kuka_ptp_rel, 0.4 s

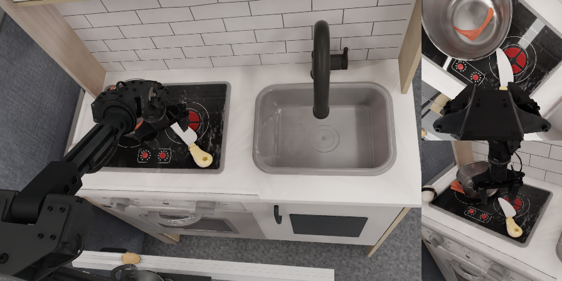R joints -1 5 31 6 50 -43, 284 12 135, 6 8 -99, 62 -78 -3, 51. Camera 6 -251 764, 37 26 -89, 12 -97 -23

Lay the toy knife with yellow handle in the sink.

PTP_REL {A1 -10.03, A2 0.78, A3 5.13, A4 5.44, A5 -4.58, A6 -21.34}
GRIP(50.1)
